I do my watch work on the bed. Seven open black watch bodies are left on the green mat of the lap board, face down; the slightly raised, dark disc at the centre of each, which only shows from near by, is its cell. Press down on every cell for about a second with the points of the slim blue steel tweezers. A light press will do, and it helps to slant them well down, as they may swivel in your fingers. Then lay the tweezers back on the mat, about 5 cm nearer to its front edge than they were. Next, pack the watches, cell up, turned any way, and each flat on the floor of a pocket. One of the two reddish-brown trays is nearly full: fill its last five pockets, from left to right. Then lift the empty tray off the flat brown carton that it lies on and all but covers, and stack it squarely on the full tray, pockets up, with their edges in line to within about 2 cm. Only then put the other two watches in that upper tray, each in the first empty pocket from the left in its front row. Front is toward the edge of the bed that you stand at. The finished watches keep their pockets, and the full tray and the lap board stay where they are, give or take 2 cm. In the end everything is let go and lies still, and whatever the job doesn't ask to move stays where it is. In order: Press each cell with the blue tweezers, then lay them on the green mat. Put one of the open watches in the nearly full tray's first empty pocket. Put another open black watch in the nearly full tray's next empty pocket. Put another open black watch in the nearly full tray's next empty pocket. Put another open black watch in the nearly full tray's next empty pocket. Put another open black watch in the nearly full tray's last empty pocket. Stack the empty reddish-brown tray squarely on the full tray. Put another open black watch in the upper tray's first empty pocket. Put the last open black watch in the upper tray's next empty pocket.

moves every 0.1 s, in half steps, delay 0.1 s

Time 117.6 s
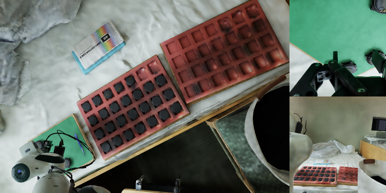C577 R317763206469595505481500402062e431638181

R386526438501476503500
R408536456503480504500
R425546470503484504500
R448558487501488503500
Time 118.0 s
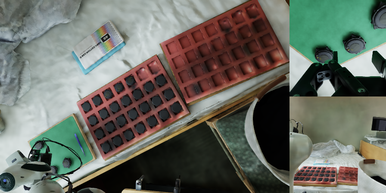C577 R305764196469595503491500400062e426647177

R462564498501492503500
R473552504500494504500
R479536505500496504500
R482522504
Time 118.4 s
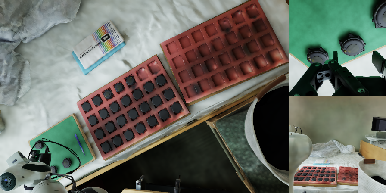C577 R302770196469595503492500400062e424655175

R481512501500496504500
R483510498501494503500
R486512497501494503500
R489514496
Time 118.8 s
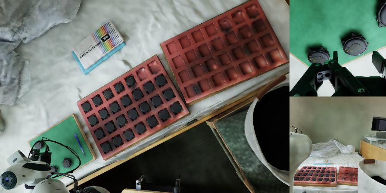C577 R301770197468595503493501400062e424657175

R493512496
R496508498
hold
hold
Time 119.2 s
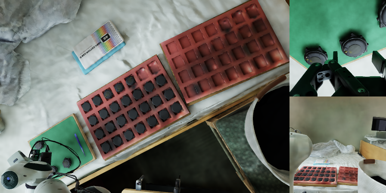C577 R300772196468595502494500400062e424659174

R502496501
R502496501
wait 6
R501508498
R499518497
R499526497
R499534497
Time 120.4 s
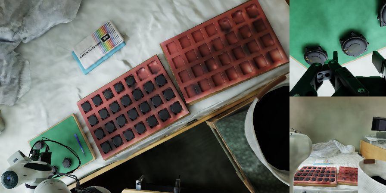C577 R300773196468595502494500400062e423660174

R497530501
R495522504
R493514505
R493508505
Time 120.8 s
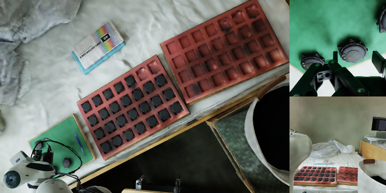C577 R301776195468595502494500400062e423662174

R493506505
R493508505
R494508503502500501460
R496508503500500500460
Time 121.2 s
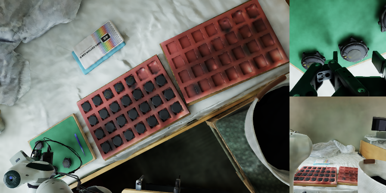C577 R300776196468595502494500400059e423663173

R497506501500500500460
R499502502500500500460
R502502501500500500460
R503502499500500500460
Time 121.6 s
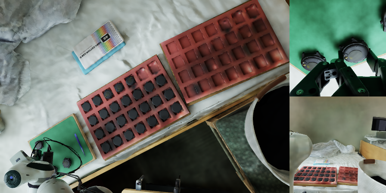C577 R299776196467595502494500400046e423664173

R503502499500500500460
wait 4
R503484499
R503468499
R507442504
R514416508500502500490
R536412522498506499490
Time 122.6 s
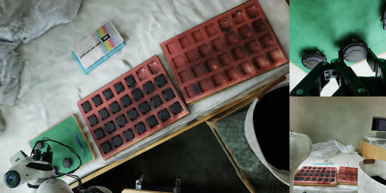C577 R299774196467594503495501400046e424661174

R559418534498510499490
R592440557496518498490
R618460571496522498490
R643472585496526498490
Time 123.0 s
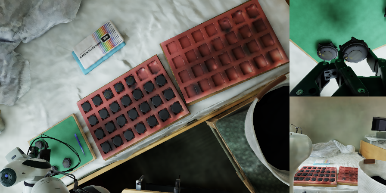C577 R305766204467594505490501401046e426651178

R658474591496528498490
R667472591498530499490
R669466588498530499490
R666464584498530499490
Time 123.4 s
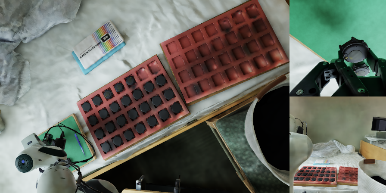C577 R325768222468594509476501403046e433641186

R664462580497530501490
R660462578497530501490
R658464577496530503490
R656466578496530503490
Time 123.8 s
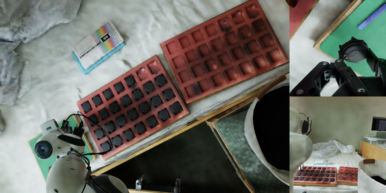C577 R347767239471595514463502407046e442633193

R653466579496530503490
R649466577496530503490
R645466577496530503490
R642466578498530504490
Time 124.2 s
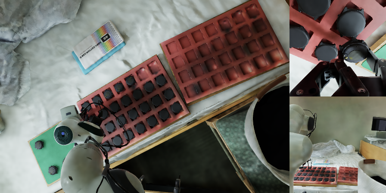C577 R370767256474595517450502413046e451628199

R639468578497530505490
R638468577497528505490
R635470578497528505490
R634470580499526506490
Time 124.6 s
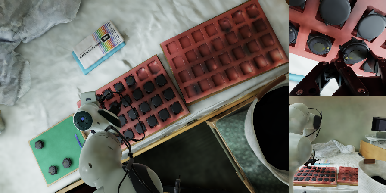C577 R392766272477595521437502422046e462626204

R630470580499526506490
R625470580499524506490
R622470580499524506490
R618472585500524504490
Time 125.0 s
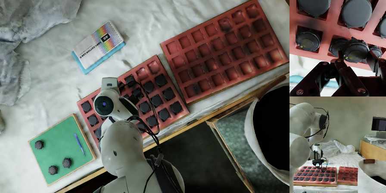C577 R414766288480595524427502432046e473626209

R614472587500522504490
R599478581498520504490
R586482572498518504490
R561494559497514505490
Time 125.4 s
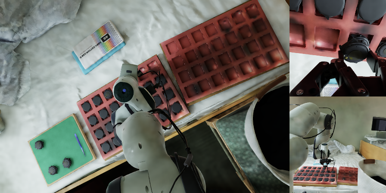C577 R434763302483594528419502442046e482626212

R543504546497510505490
R517518527495506504490
R501528514495504504490
R488522505
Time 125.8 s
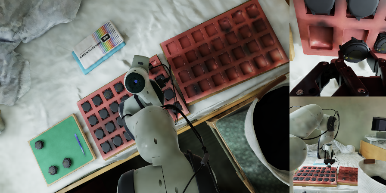C577 R442765308484595528416502446046e486629214

R483512502
R484500500
R484492500
R485488499
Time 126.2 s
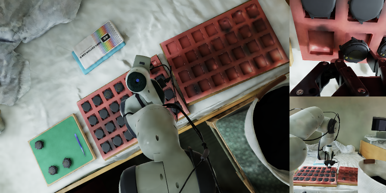C577 R441768308484595528415501447046e486632215

R485488499
R490490497
R496492498
R502496496
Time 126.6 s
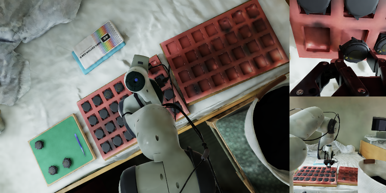C577 R439767308482595527415500447046e487632215

R504496497
R504498497
R502498496
R500498496
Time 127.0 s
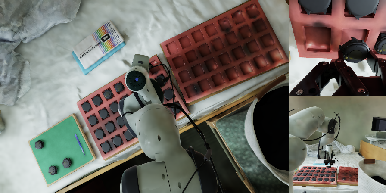C577 R439767308482595527416499446046e487632215

R499498497
R500498496
R502498496
R502498496
R502498496
R501504498
R501510498
R501514498
R502520501
R501522503
R501526503
R500530504
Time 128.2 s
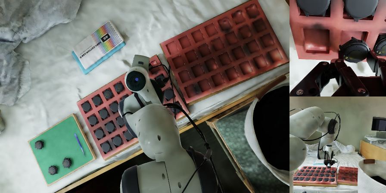C577 R439768307482595526416499446046e487632215

R501532507
R500532509
R500530513
R499526515
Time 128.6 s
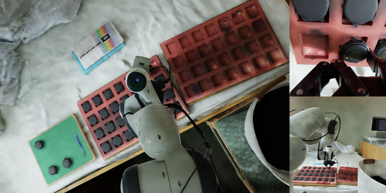C577 R440771306482595525416498447046e487633215

R497520519506498501490
R497518519507498499490
R496516520507500499490
R496514520506500501490
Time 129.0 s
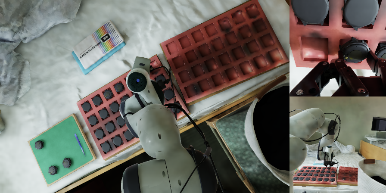C577 R440771305483595525416499446046e487634216

R494514519506500501490
R494514519506500501490
R495512513
R495508509
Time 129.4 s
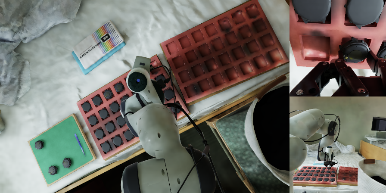C577 R440773307483595527416500446046e486635216

R497502505
hold
hold
hold
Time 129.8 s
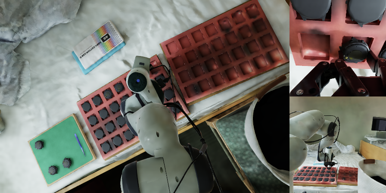C577 R439773308482594528416500446046e486637216

R502498496
R502498496
R502498496
R502498496
R502498496
R502498496
R502498496500500500514
R502498496500500500508
R502498496500500500508
